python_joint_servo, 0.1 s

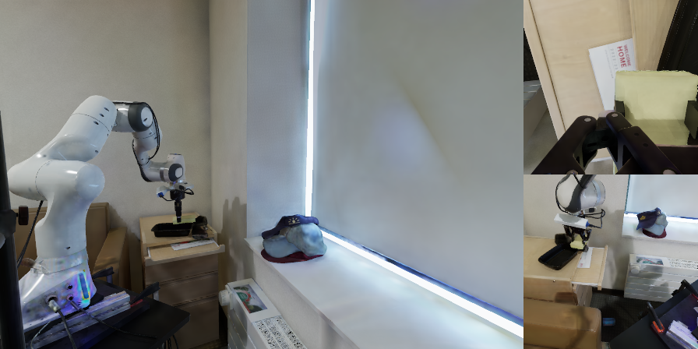R joints 15 39 3 -99 -1 143 60, 655 211 114, 6 4 -100, 71 70 7, 57. Camera -380 -810 524, 89 45 -12, 45 -89 1
arm.servo_j([0.268, 0.685, 0.045, -1.733, -0.009, 2.491, 1.052])
arm.gripper.move(0.057)

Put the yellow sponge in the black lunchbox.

arm.servo_j([0.397, 0.839, 0.008, -1.435, 0.002, 2.308, 1.308])
arm.gripper.move(0.017)
